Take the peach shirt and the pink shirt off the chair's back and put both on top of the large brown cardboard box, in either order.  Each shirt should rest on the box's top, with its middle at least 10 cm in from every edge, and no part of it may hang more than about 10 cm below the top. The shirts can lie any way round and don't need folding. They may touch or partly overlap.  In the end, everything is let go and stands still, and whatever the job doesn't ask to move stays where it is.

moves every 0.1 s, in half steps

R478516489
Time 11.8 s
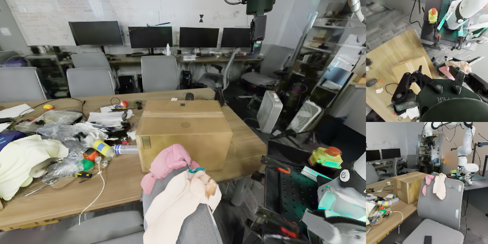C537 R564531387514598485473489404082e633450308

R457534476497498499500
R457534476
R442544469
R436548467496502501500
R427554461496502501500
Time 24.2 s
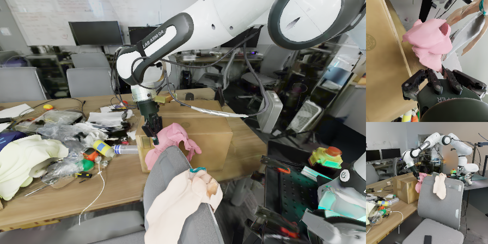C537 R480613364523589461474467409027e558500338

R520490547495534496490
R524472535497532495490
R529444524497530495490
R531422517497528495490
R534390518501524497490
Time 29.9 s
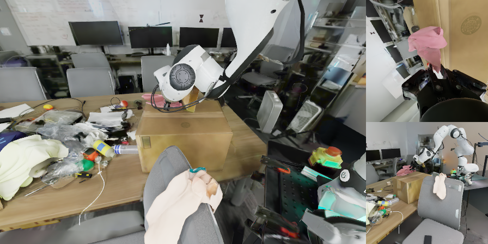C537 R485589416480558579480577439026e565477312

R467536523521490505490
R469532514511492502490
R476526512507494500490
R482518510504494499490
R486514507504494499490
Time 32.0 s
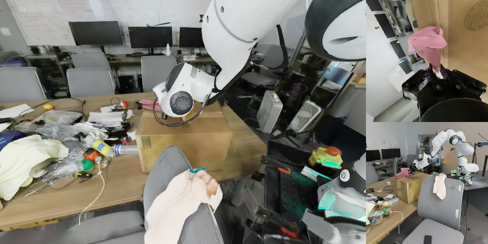C537 R481600418476551582481581444025e555490309

hold
R502500499500500500532
R502500499500500500532
R502500499500500500532
R502500499500500500524
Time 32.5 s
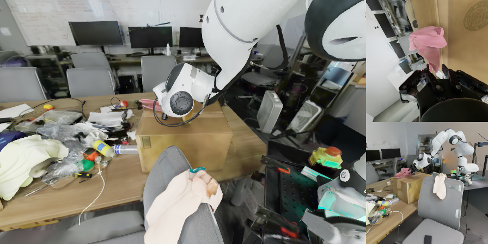C537 R481600418475551582481581444047e555490309

R502500499500500500515
R502500499500500500506
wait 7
R507488483
R512478465
R518462446
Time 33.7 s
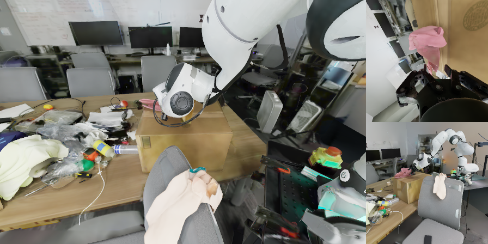C537 R481600417475552582482581444058e556489308

R524446430
R532422427
R538406428
R540404438
R542410449501504497500
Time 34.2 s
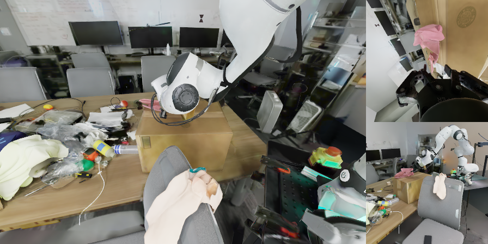C537 R481587406472550582481581444058e562479303

R541440464499506496500
R538464478499506496500
R533484487499506496500
R528492491501506494500
R522492492501506494500
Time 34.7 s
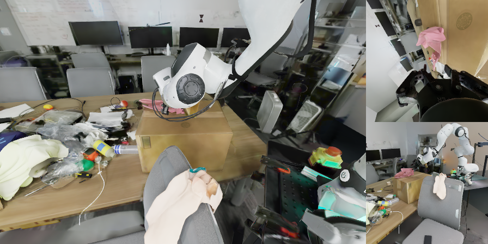C537 R484582404473551582481580444058e568473302

R520492494502506496500
R514490493
R511492495
R508494497
R504496502
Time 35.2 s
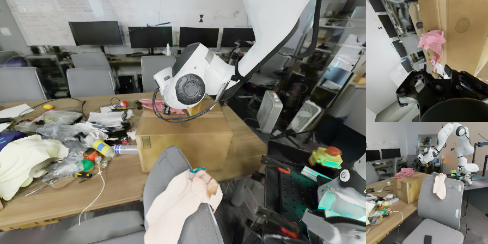C537 R486581402476551583481581445058e570471302

hold
hold
R496502501
R496502501
R496502501
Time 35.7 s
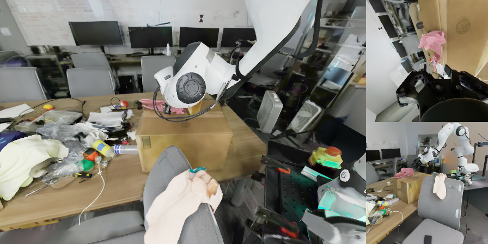C537 R486581403476551583480581445058e570471302

R496502501
R496502501
R496502501
R496502501
R496502501
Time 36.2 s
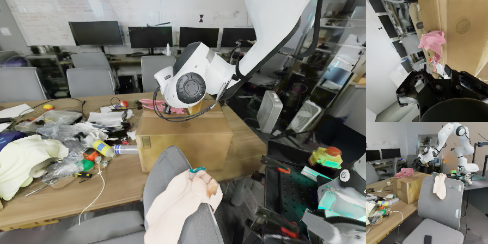C537 R486581403476551583480581445058e570471302

R496502501
R496502501
R504508492491506501500
R511512485483512504500
R522520472471520508500
R533524463464526511500
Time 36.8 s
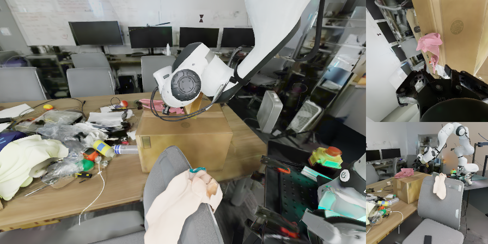C537 R487583401481556581474576441058e571471302

R544526458457528512500
R549524454453530513500
R552520452451530514500
R552518452451530514500
R552518449453530516505
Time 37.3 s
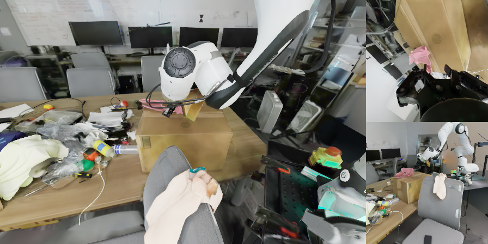C537 R494588394491574567455557431058e576466308

R552518449453532516505
R551520448454532515505
R551518448454532515500
R551518448454532515500
R552518449456532514500
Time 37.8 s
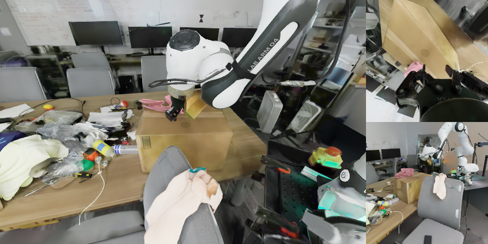C537 R501594385496589544435532431063e582462314

R551516450456532514500
R551516450456532514500
R551516450456534514500
R552516452457534512500
R552514452456534511505
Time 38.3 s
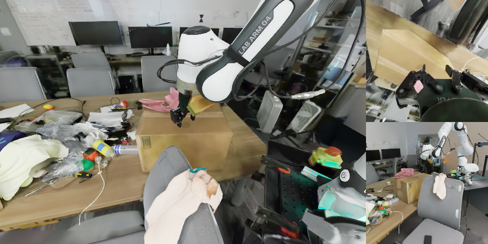C537 R507598377495598519419507441064e587460318

R551514450455532509505
R549514451457532508505
R547514453456532506500
R547514453455532505500
R545516452455532505500
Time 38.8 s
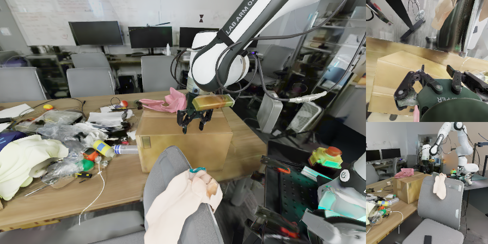C537 R514603367492599491409489460069e590460322

R543516453453532503500
R541518454453532503500
R540520455454532500505
R536524458454532500505
R534530457454532500505
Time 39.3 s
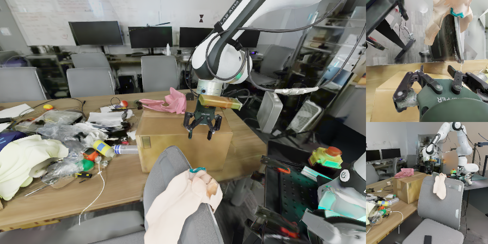C537 R520605358485592464404478483074e591460326

R531532457453532499500
R528536456453532499500
R526536457453532499500
R524536457453532499500
R522536458453532499500
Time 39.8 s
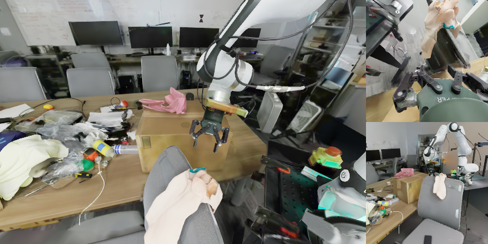C537 R524610348476579443403475506075e589464331

R521536456452532497500
R521538456452532497500
R519538458452532497505
R519538460454530497505
R515532473465524495500
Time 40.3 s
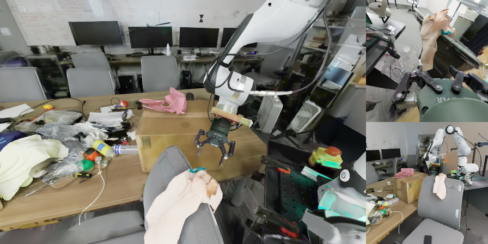C537 R527615338463558427407480532080e585471340

R514528478469520494500
R511522480472518495500
R507518483475516495500
R508520487478516496500
R507518493482512495500
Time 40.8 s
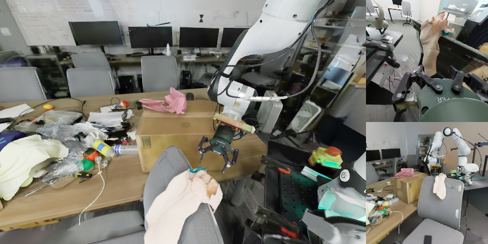C537 R528618333456547423411486543080e582476346

R508518494483512497500
R508518494483512497500
R510518493482512495500
R510518493482512495500
R510516498487508495500
